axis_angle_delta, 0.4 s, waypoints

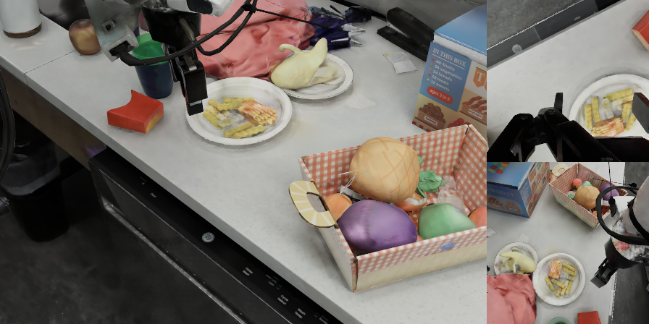R 686 145 128, 14 3 -99, 56 82 10, 69. Camera 154 -315 632, 61 42 -67, 56 -83 0

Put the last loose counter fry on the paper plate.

position: -3.0 -1.5 1.4; rotation: -0.61 -0.44 0.66 2.3; gripper: 8.2
